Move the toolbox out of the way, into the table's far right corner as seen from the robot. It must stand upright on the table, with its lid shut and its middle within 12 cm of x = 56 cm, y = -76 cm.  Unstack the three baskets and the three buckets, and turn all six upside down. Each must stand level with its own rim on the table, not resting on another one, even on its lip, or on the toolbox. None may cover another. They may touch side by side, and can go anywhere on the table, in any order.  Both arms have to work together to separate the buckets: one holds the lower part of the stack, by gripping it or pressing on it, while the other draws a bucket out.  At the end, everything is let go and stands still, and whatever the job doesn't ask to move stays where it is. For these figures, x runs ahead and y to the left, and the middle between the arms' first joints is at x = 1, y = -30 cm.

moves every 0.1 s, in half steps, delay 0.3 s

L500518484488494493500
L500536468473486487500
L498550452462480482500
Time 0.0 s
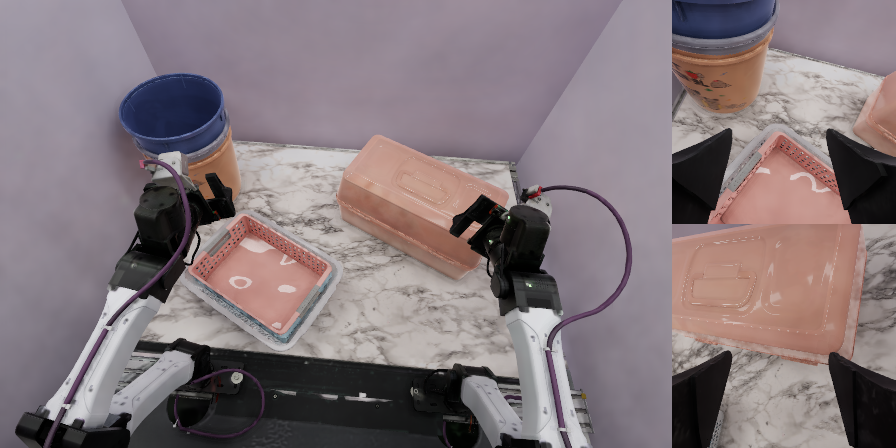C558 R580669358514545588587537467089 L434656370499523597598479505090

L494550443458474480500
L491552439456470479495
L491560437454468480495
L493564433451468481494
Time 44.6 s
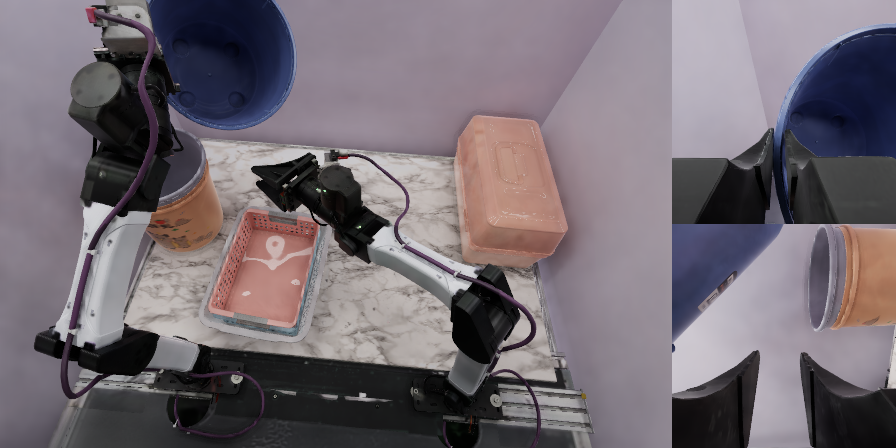C558 R465639369426499567499600501037 L429583386479471593596513526012

R546496480495506493500 L564520521505506528490
R552482479498506496500 L563520518506506529490
R555480477498508496500 L562524520508504530490
R563484472497508494500 L578536525507506536490
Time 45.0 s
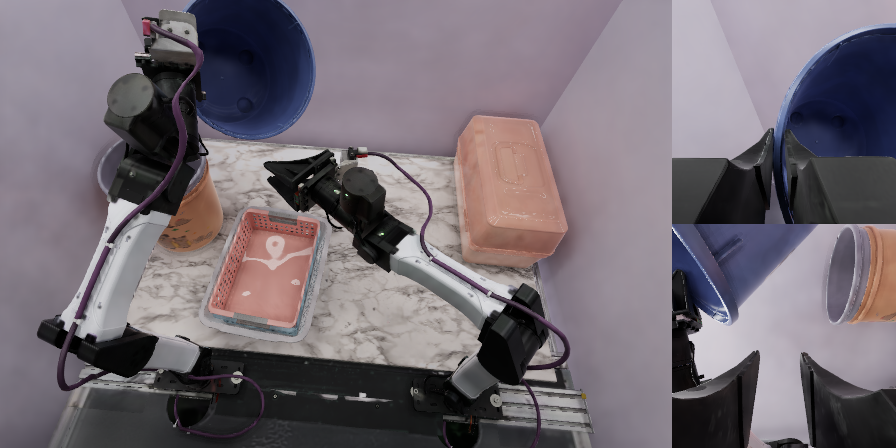C558 R473631363427495568497600504037 L440586389487469594594526521012

R549490480497506494500 L567532520505506531490
R551484476498506496500 L570534520505506531490
R551490476496508495500 L573538522508506535490
R557496473495508493500 L589550526507508539490
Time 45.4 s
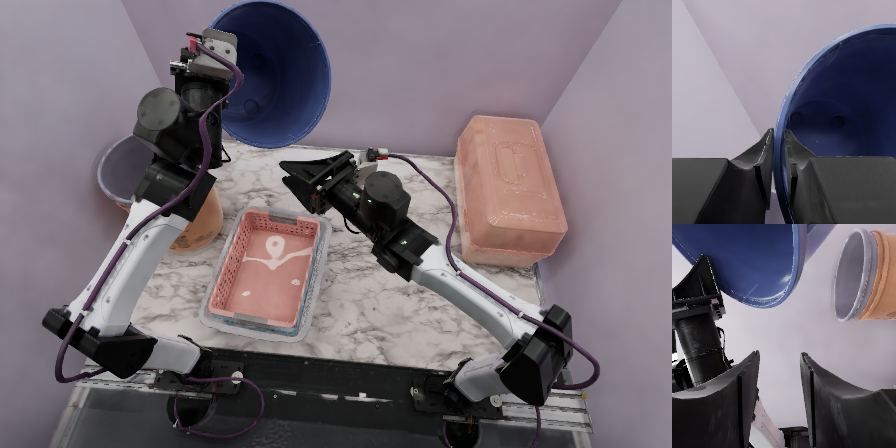C558 R482623357429492570495600506037 L449590390494466594591536519012

R545500482495506493500 L579548527503508534490
R549494480497506494500 L583552528504508537490
R547496479495508493500 L584550526506508538490
R552500475493508492500 L594556522508510542490
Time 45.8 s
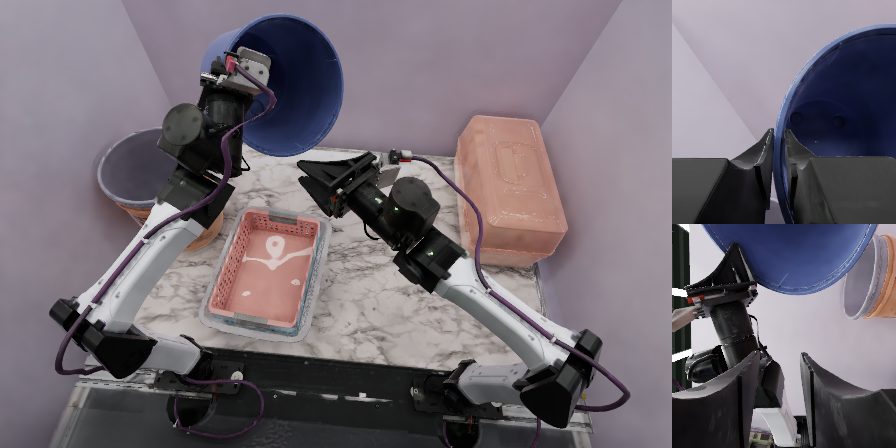C558 R491617352431489572493599509037 L458594391501463593587546518012

R541504482495506493500 L583548520507510536490
R546502480494506494500 L587552521507510536490
R546504480494508494500 L587554521507510539490
R550506478493508492500 L597558517510512543490
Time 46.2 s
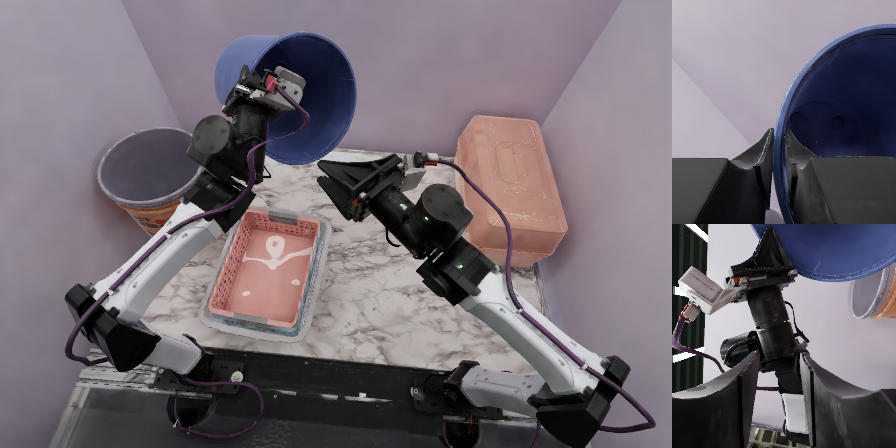C558 R500610346434485573491599512037 L468599393509462592581557516012

R538508483493506492500 L585554517508512537490
R541504482494506494500 L589558517507510539490
R543504481494506494500 L590556516509510540490
R550500478494508494500 L600560514512510544490
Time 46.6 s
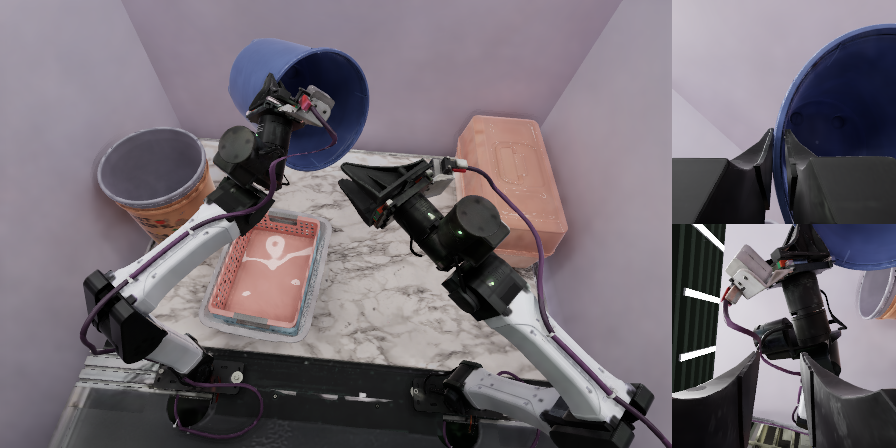C558 R508605340436482575489598514037 L478605394517461591574566514012

R540502484494506494500 L586556511510510538490
R541496477494506494500 L589560510511510541490
R542494476496506495500 L589562510511510541490
R549486471496508495500 L597562508514510543490
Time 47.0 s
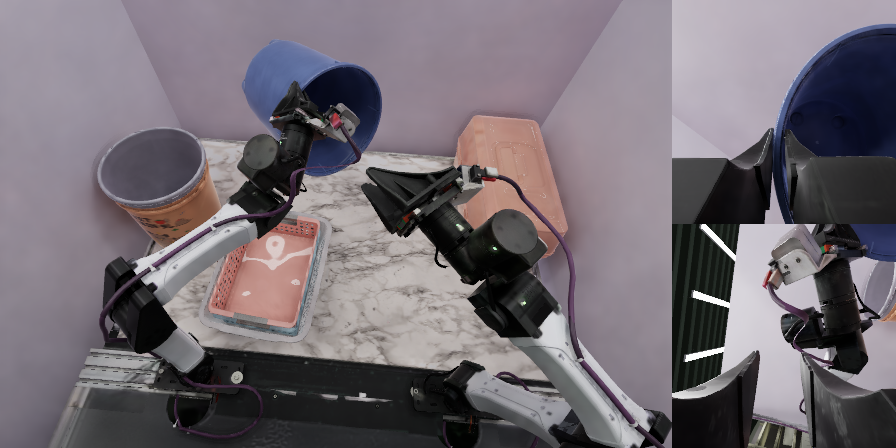C558 R516602335439480577488598516037 L487609396524461589567573514012

R542484476497506498500 L585556505513510538490
R545476471498508499500 L588560505512510539490
R545480471498508499500 L587558502514510540490
R550482466497508498500 L594560501517510542490
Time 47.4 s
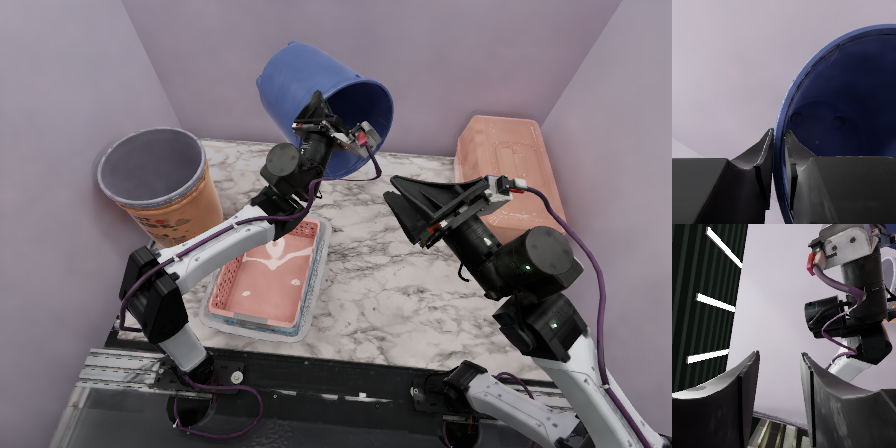C558 R524599330442478578488598518037 L498616397532462587558581514012

R538490478495508497500 L581552501515510539490
R538488474497508498500 L583556497516510540490
R538486467496508500500 L582548494518510541490
R543486462496508500500 L586550492520508542490
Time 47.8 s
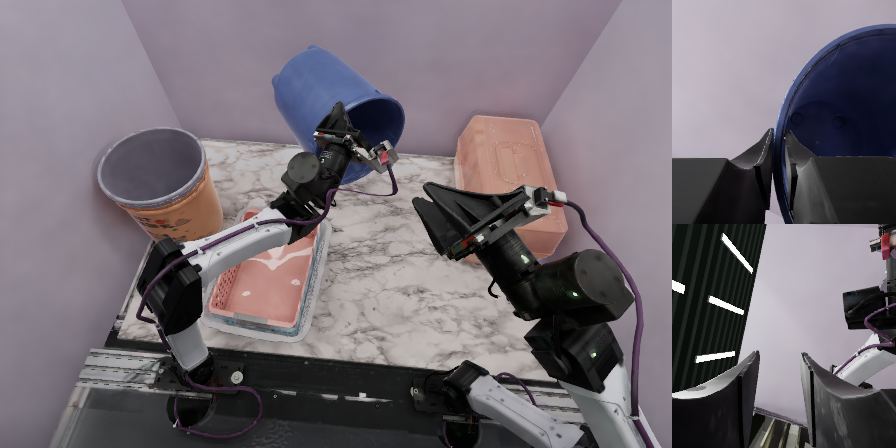C558 R534593321446473580485596523037 L510625398541465584545588514012

R533492475495508497500 L576540493518508536490
R518500492494506494500 L576546493518508536490
R500510512492506491500 L572544491522510538490
R486518520490502490500 L577548491523510541490
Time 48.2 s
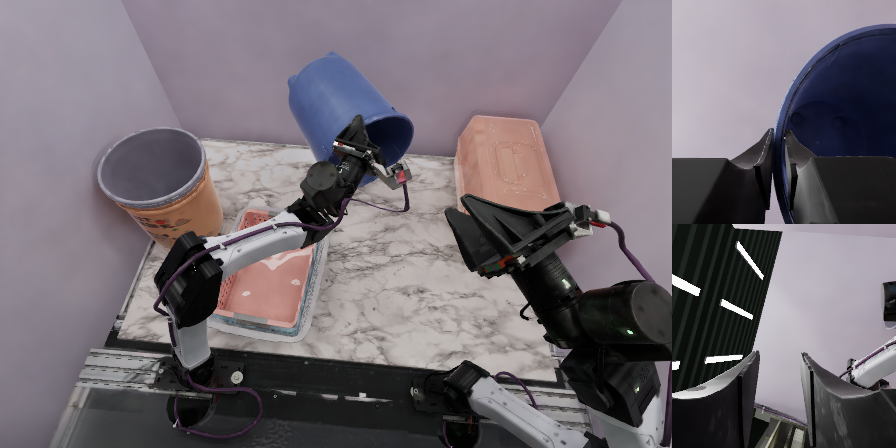C558 R542588313450467580481594527037 L520634398549470582533593515012

R483518518492500491500 L562536490521508535490
R483514518492500491500 L564544486520508537490
R483512518493500492500 L563550483522510538490
R482510515493498492500 L564556486523510541490
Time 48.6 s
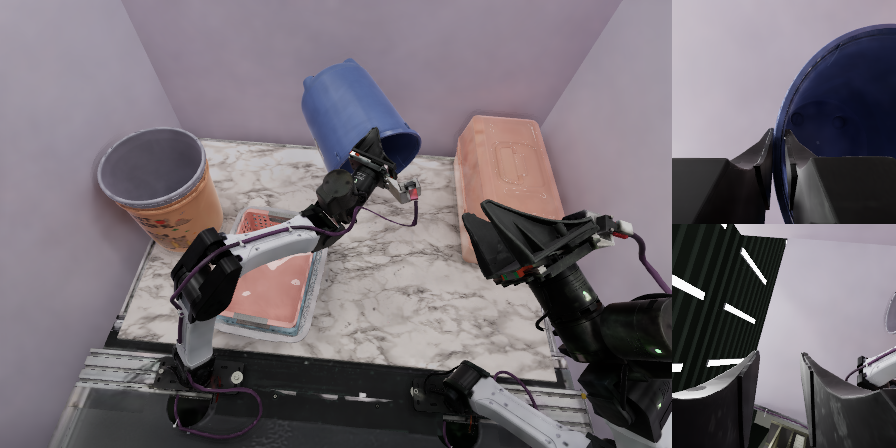C558 R545587312452468582482595527037 L529642398556474579521596517012

R486510513494498494500 L568570486522510543490
R492508507 L568580486522510543490
R498502499 L556562487521510535490
R501494494 L548560484521510531490
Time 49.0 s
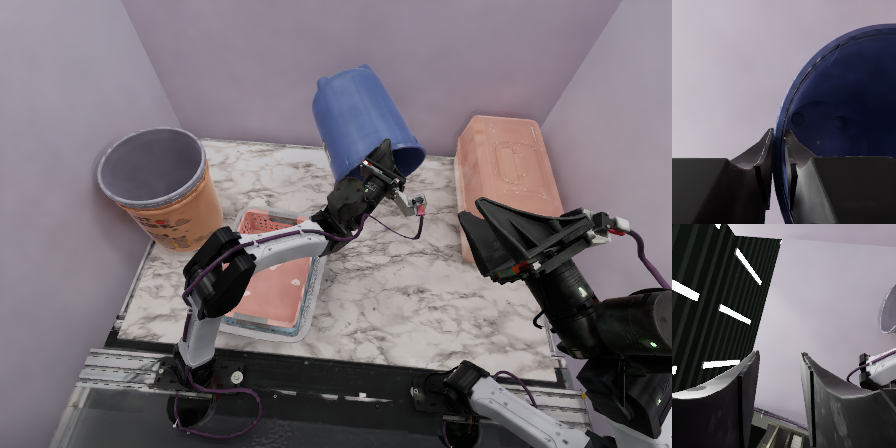C558 R543589314452471583484596525037 L535649397561478576510598519012

R501492491 L540558486521508528490
R502492492 L531560486521506524490
R502494497 L526570487518506520490
R502496497 L521576484515504518490
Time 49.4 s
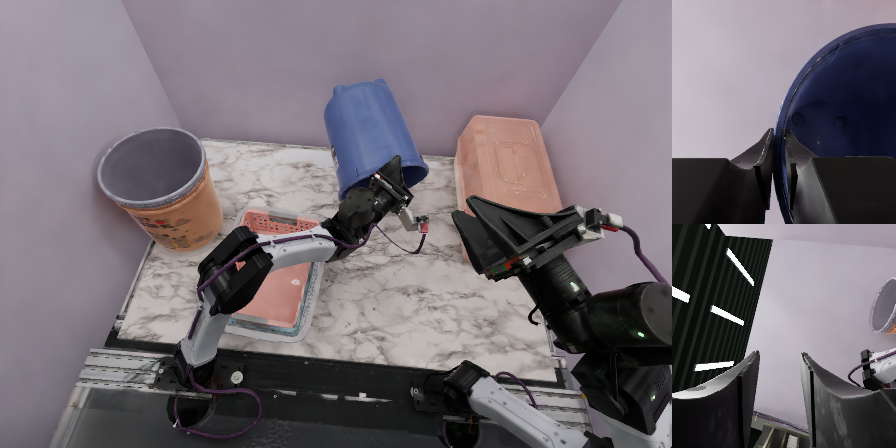C558 R542590315451473583487596523037 L542661396567486573498598521012

R502496497 L515580479514504515490
R502496497 L516576461513502514490
R503496499 L518570446511502513490
R506496501 L523558428509500512490
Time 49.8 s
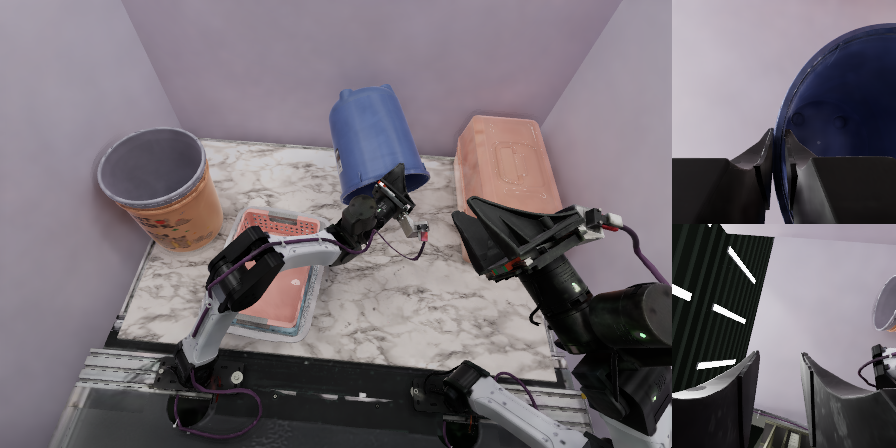C558 R542590314450473582486596523037 L544669396569486571494597525012

R506496501 L522550418510500510490
R504496500 L518550421508498509490
R504496500 L512554428508496509490
R503496499 L506560439506494510490
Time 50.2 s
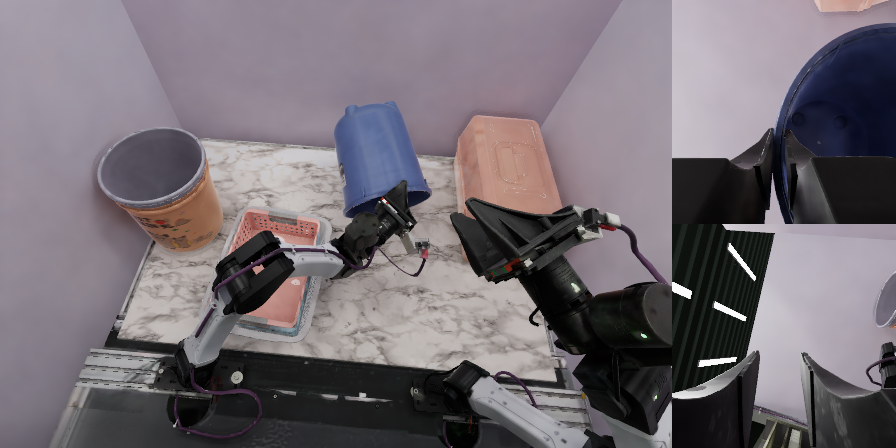C558 R542590314449473582486596523037 L548676388571487569494597524012

L504566445506492510490
L504578449502492513490
L505592452495494516490
L506604457492496518504
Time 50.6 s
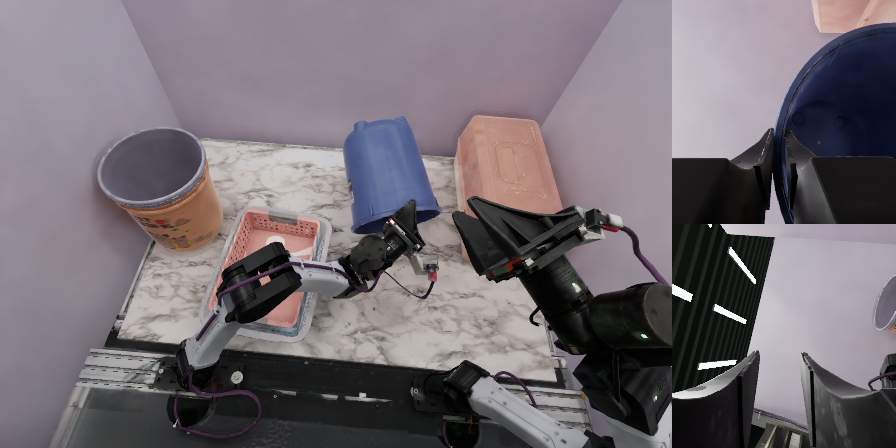C558 R542590314451473583486596523037 L551678376571484568497597525012

L505618464486498520500
L506630469482498522507
L508644470479500525500
L510644476478502529514
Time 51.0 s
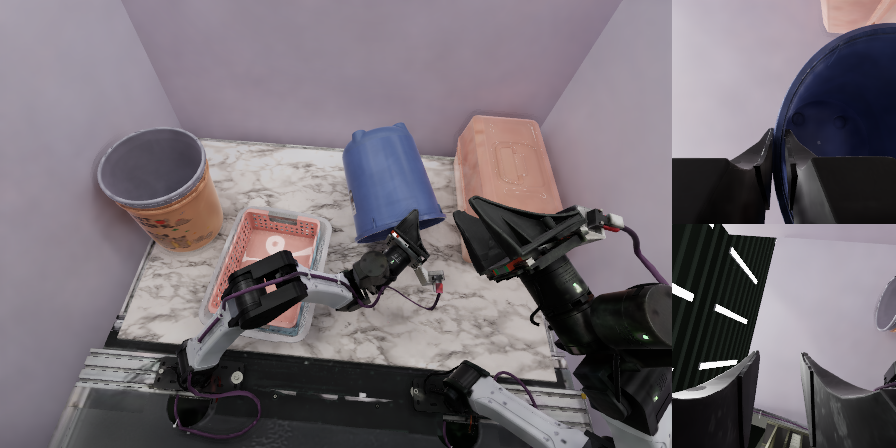C558 R542589314451472583485596523037 L552678369568478570503596527012

L511644481479502532500
L510656478478502534496
L506644485480500535486
L506644490482500536489
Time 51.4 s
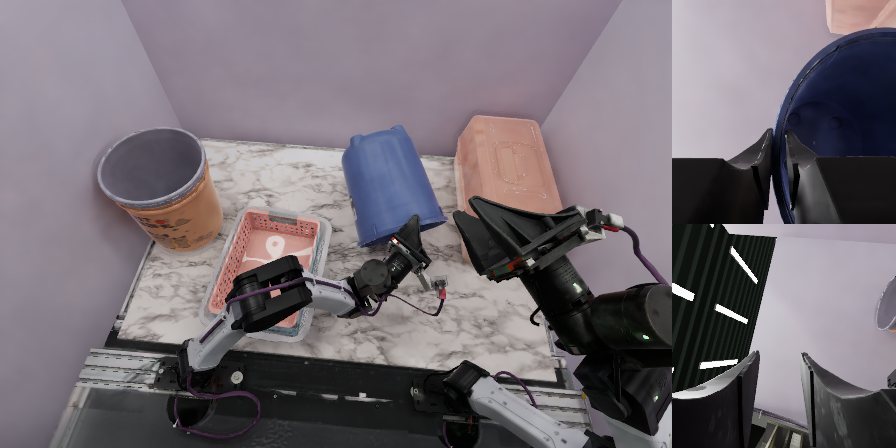C558 R542589314451472582485596523037 L553680366567477570507597525024

L504650498480500542500
L504650500480500542500
L504650500480500542500
L504650500480500542500
